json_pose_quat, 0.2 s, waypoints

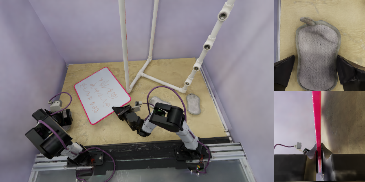R 280 140 81, 85 52 -12, -3 -18 -98, 5. L 246 479 18, 67 5 -74, 7 -100 0, 89. Camera -158 10 915, 56 -2 -83, -5 -100 -2
{"right": {"position": [0.280, 0.140, 0.081], "rotation": [0.555, -0.675, 0.321, -0.364], "gripper": 0.005}, "left": {"position": [0.246, 0.479, 0.018], "rotation": [0.012, -0.931, -0.033, -0.363], "gripper": 0.089}}

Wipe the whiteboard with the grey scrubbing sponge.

{"right": {"position": [0.275, 0.139, 0.054], "rotation": [0.560, -0.676, 0.344, -0.331], "gripper": 0.000}, "left": {"position": [0.246, 0.484, 0.020], "rotation": [0.010, -0.930, -0.031, -0.365]}}
